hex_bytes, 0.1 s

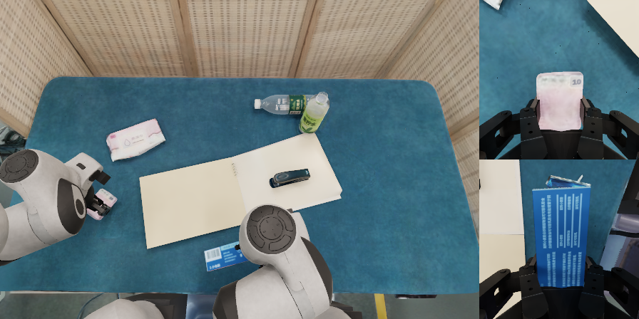R 54 740 53, 1 100 0, 27 -1 -96, 47. L -386 825 177, 0 100 0, 83 0 -56, 45. Camera 883, 2 93 36, 100 -2 0

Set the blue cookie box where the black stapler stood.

7FB7FC7F980080080072B800800800800800800F23
